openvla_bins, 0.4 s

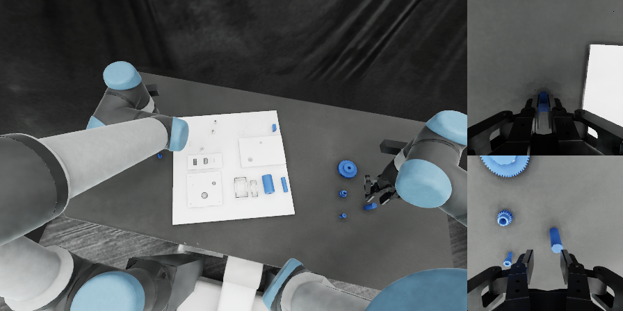R 411 120 668, -1 61 80, 98 17 -11, 31. L -265 -81 817, 0 38 93, 99 -13 6, 9. Camera 758, 0 -37 -93

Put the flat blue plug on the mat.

128 128 128 128 128 128 93 128 128 128 128 128 128 78
